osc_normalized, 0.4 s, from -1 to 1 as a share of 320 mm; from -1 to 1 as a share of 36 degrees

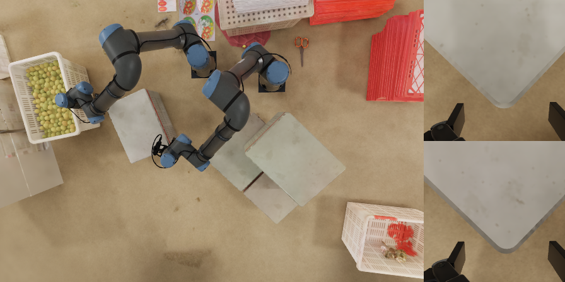R -549 304 212, 4 23 -97, 98 -18 -1, 87. L -390 777 212, -4 -24 -97, -98 18 -1, 88. Camera -242 -56 1617, -15 8 -99, 21 -97 -11

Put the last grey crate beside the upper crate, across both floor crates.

[0.005, 0.024, -0.017, 0.000, 0.000, 0.000, -0.99, -0.003, -0.026, -0.018, 0.000, 0.000, 0.000, -0.99]
